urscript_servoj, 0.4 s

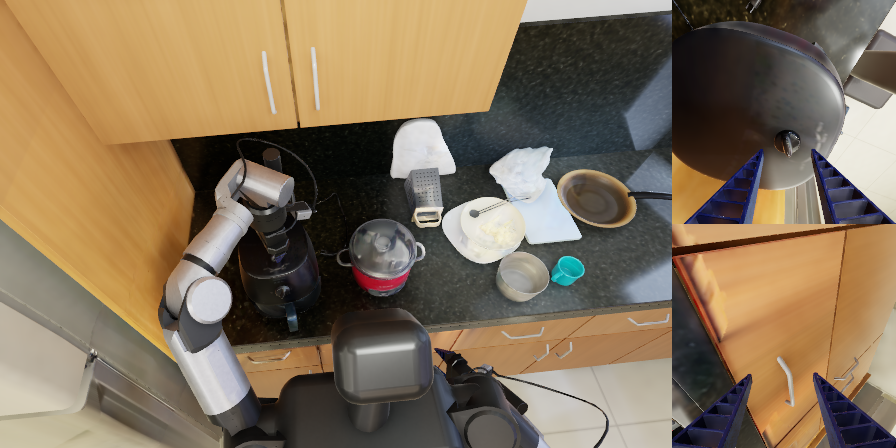R joints 44 -44 10 -123 -71 7 -29, 221 -267 -97, 75 23 -62, -64 8 -76, 60. L joints 40 167 62 -64 136 92 124, 432 176 284, 2 0 -100, -91 -42 -2, 49. Camera -120 46 1192, 56 -3 -82, -10 -99 -3
servoj([0.7746, -0.7739, 0.1695, -2.1431, -1.2329, 0.1203, -0.4994]) # right
rq_move(107) # right
servoj([0.6939, 2.9073, 1.0777, -1.1189, 2.3739, 1.6133, 2.1598]) # left
rq_move(134) # left

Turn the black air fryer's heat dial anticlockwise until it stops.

servoj([0.7016, 2.8990, 1.0737, -1.1490, 2.3692, 1.5872, 2.1489]) # left
rq_move(131) # left
